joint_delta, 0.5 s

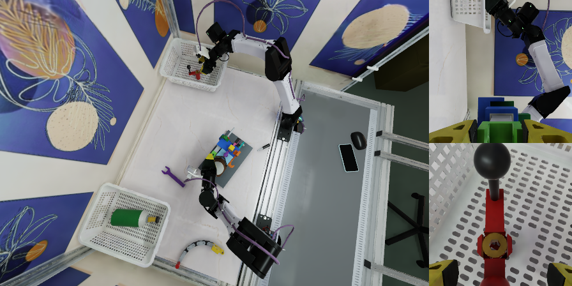R joints -23 133 113 -35 -33 -39, 564 -451 92, 64 30 -70, 44 -90 2, 54. L joints -20 111 40 72 56 -93, 345 24 153, 24 -97 0, 3 1 100, 28. Camera 293 115 847, 8 -22 -97, -95 -31 -1

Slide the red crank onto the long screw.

R517549520527509513499 L499503506499506496472
